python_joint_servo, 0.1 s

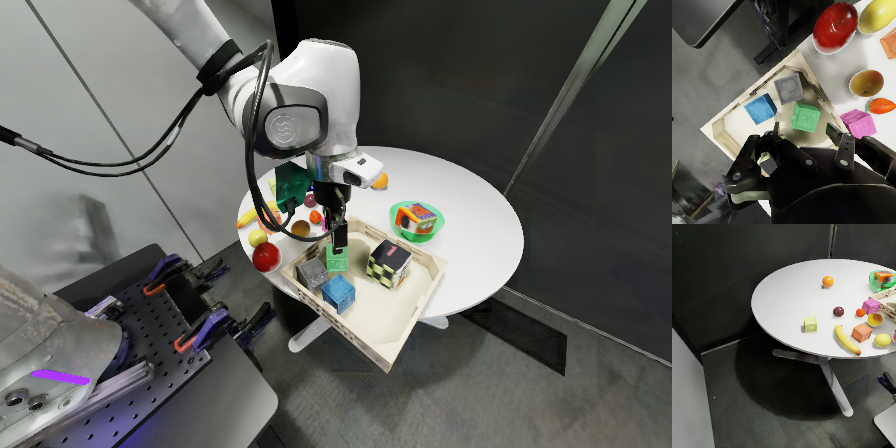R joints -25 14 2 -135 -3 148 16, 463 -203 117, -3 -1 -100, 60 80 -2, 82. Camera 204 -440 468, 57 50 -65, 64 -76 -2
arm.servo_j([-0.441, 0.249, 0.031, -2.362, -0.049, 2.589, 0.284])
arm.gripper.move(0.082)

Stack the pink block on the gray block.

arm.servo_j([-0.309, 0.324, -0.003, -2.264, 0.000, 2.567, 0.812])
